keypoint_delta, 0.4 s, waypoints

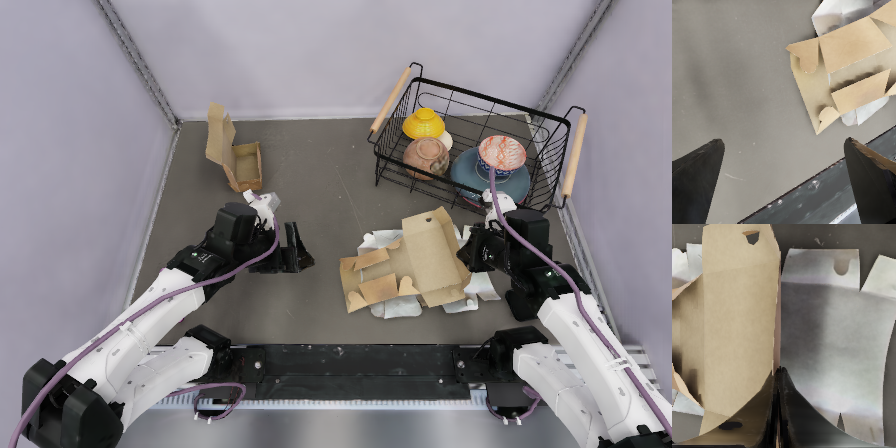R 252 731 331, -31 67 68, 95 26 17, 2. L -119 720 312, 54 70 48, 84 -50 -21, 90. Camera 850, -3 87 48, 100 4 0

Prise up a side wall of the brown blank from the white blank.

R500506498508502502500500500 L500500500504498499496502501
